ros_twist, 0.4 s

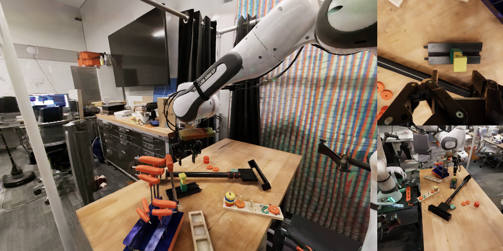R 587 22 148, 1 1 -100, 42 91 2, 55. Camera 140 457 474, 68 -69 -24, -71 -70 -2

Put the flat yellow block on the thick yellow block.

twist: {linear: {x: -0.036, y: -0.031, z: 0.011}, angular: {x: 0.00, y: 0.01, z: 0.00}}
gripper: {position: 0.055}
